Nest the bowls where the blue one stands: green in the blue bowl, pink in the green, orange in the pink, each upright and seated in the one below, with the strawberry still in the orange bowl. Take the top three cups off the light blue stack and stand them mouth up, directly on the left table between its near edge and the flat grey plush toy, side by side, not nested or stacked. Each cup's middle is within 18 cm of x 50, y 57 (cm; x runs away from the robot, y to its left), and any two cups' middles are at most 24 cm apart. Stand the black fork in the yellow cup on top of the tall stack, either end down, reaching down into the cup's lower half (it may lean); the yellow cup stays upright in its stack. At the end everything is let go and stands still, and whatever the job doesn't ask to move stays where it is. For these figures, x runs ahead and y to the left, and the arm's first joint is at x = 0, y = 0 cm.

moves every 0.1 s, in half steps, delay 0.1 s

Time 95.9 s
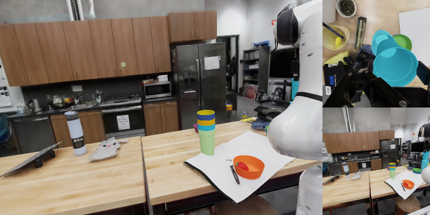C514 R684543469499600501407499464074e613485373

R504492503
R500494500
R500496498
hold
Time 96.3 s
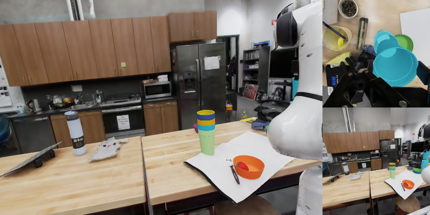C514 R685542470500600500406500465074e614486375

hold
R496502497
R496502497
R496502497
R496502497
R496502497
R496502497
R480496499
R464490501
R422480505
R388468506
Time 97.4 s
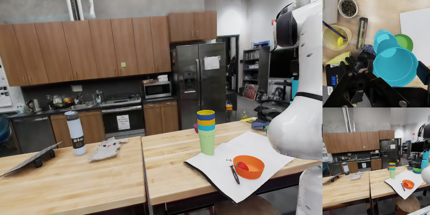C514 R684542471500600500406500465074e613485374

R350464504500498500490
R328464501
R318472498
R317482493500498500490
